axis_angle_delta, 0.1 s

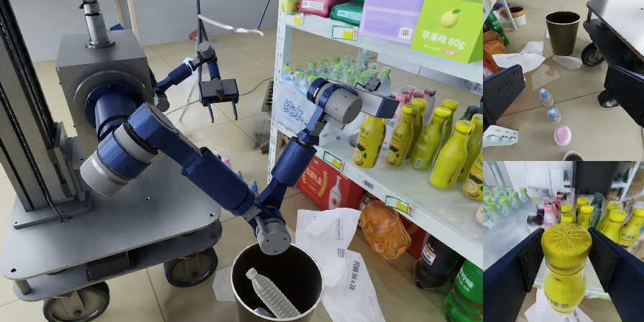R 650 -267 639, 89 29 -35, 31 -95 0, 42. L 386 242 408, -13 -86 -50, -99 15 0, 86. Camera 6 -865 998, 31 76 -56, 93 -38 0

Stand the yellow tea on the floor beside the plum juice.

right position: -4.4 -0.3 3.0; rotation: -0.08 -0.93 -0.35 0.9; gripper: 0.0
left position: 0.1 0.2 -0.2; rotation: 0.22 -0.19 0.96 0.5
